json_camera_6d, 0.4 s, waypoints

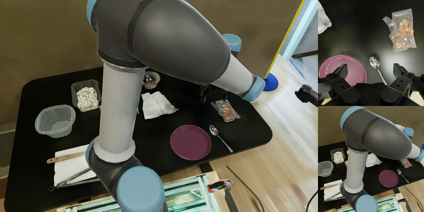R 243 -27 943, 0 66 75, 99 -8 7, 85. Camera 866, 0 -66 -75
{"arm": {"position": [0.243, -0.027, 0.943], "rotation": [-0.109, -0.746, 0.656, 0.994, -0.083, 0.070], "gripper": 0.085}}

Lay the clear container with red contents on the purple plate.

{"arm": {"position": [0.366, -0.007, 1.032], "rotation": [-0.307, -0.715, 0.628, 0.952, -0.226, 0.209], "gripper": 0.085}}
